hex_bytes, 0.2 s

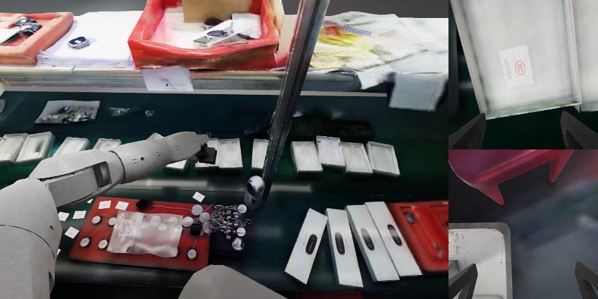R 401 1061 -106, 12 96 26, 89 1 -45, 89. L -96 829 587, 4 97 25, 99 0 -13, 69. Base. Head 26 52. Camera 912, -1 78 62, 100 1 0

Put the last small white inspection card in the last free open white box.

80080080080080080001F6FB8107BC7CC8098E43AC800800800800800
